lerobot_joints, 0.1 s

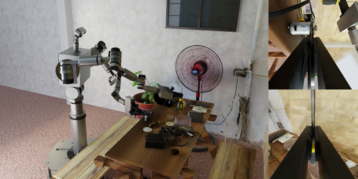R joints 11 66 -30 -62 9 40 126, 768 -216 248, 95 19 -24, 20 -98 0, 4. L joints 37 97 -10 -57 -107 -44 -38, 459 -108 65, 67 -74 1, 0 1 100, 7. Camera 617 -1835 875, -10 93 -34, 99 11 0
{"right_j1.pos": 11.4, "right_j2.pos": 65.9, "right_j3.pos": -29.7, "right_j4.pos": -62.2, "right_j5.pos": 9.4, "right_j6.pos": 39.8, "right_j7.pos": 125.5, "right_grip.pos": 6, "left_j1.pos": 37.0, "left_j2.pos": 97.4, "left_j3.pos": -10.4, "left_j4.pos": -57.3, "left_j5.pos": -107.3, "left_j6.pos": -44.3, "left_j7.pos": -38.2, "left_grip.pos": 9}

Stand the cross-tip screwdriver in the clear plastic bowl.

{"right_j1.pos": 9.1, "right_j2.pos": 67.5, "right_j3.pos": -29.0, "right_j4.pos": -58.4, "right_j5.pos": 8.2, "right_j6.pos": 38.4, "right_j7.pos": 125.9, "right_grip.pos": 0, "left_j1.pos": 37.0, "left_j2.pos": 96.9, "left_j3.pos": -10.7, "left_j4.pos": -57.6, "left_j5.pos": -107.9, "left_j6.pos": -44.1, "left_j7.pos": -37.4, "left_grip.pos": 1}
